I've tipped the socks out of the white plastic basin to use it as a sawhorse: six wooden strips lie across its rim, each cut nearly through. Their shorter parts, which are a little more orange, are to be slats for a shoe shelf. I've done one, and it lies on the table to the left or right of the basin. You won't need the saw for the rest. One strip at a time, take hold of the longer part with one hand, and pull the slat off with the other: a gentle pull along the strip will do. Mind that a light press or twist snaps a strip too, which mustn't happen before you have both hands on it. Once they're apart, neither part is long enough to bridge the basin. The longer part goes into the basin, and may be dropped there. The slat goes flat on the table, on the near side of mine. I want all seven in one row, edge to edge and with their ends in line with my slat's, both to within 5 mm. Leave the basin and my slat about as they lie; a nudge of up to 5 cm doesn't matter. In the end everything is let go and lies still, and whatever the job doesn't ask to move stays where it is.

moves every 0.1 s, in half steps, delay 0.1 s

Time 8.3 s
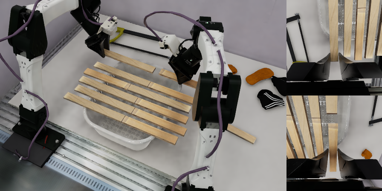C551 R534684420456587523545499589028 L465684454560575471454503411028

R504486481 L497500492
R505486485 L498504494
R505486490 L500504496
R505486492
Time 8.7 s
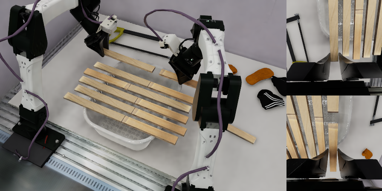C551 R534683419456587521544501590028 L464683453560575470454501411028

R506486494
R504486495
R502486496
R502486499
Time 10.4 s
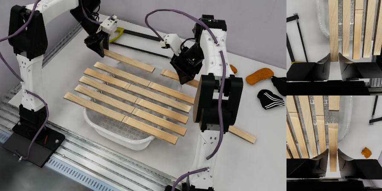C551 R536682415457587522545500589028 L465683452559575470454500411028

R632490403516506495490 L576504463
R625494405518502495490 L574502464501496497490
R612502408517496496490 L570500469503494498490
R596526419513494499490 L565498475503492498490
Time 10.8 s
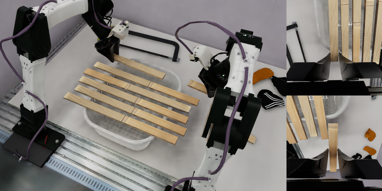C551 R560679399464588531553492584028 L476685446558574467452498413028

R581544426513492501490 L560492478505492497490
R554576444511492502490 L543490489505492497490
R538598463514492500490 L528492496506492498490
R516624492519494500490 L512492504506492498506
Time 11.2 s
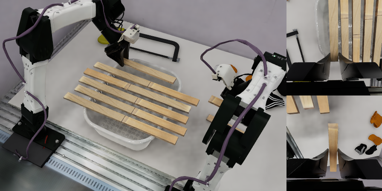C551 R575687385467588534556489582028 L485685441559573466452498412028

R506642513524496496490 L506494506507494500500
R504636528525498494490 L500494507507494500514
R509622537526500493490 L499494506507496500513
R518588546525500494490 L497494507507496500511
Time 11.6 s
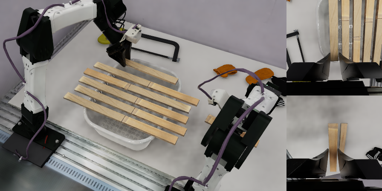C551 R574708380466587536555487583028 L486685441560573467453498412035

R517572544519500497490 L497496507507496500500
R509552537513500501490 L473480506509496499500
R501540523509500503490 L447462503512498497500
R494526516506500506490 L398460501514498496500
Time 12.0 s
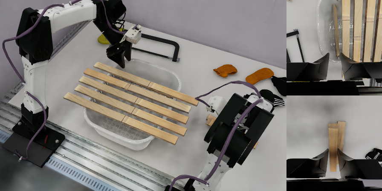C551 R578717384472586543554478581028 L485685441560573468454499411041

R488522510504500509490 L358470501516500495500
R484520505502500511490 L354498499512502497500
R483522504500498512490 L377518494511506498500
R482522502500498512490 L433530488506512498500
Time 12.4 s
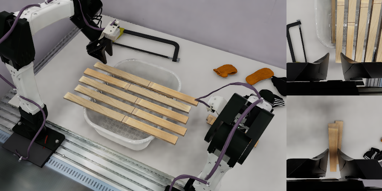C551 R579717386473585545553475581028 L466680442563574477459506409041

R484520501499500510490 L471536488503514498500
R487514499498500508490 L493522493502512496500
R494504502 L499512498502508496500
L501502502502506496500
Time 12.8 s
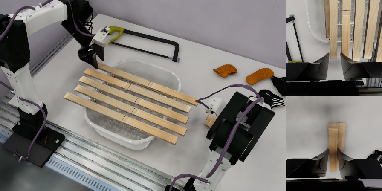C551 R577720385469584544554477581028 L460685440562575475456507411041

L501500502501504494500
R501496502
R503496501
R503496501
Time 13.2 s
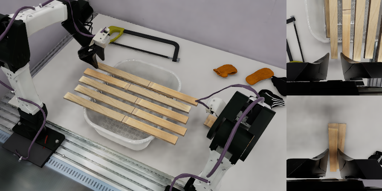C551 R576720385468584544554478581028 L460685441562575475455508411041

R503496501
R503496501
R503496501
R503496501
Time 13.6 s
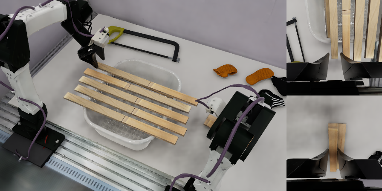C551 R576720385468584544555478581028 L460685441563573475454510412041

hold
hold
hold
hold
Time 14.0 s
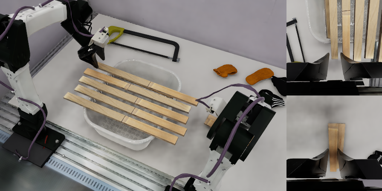C551 R577720386468584544555478581028 L460685441563573475454510412041

hold
hold
hold
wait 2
R501498502502500499514
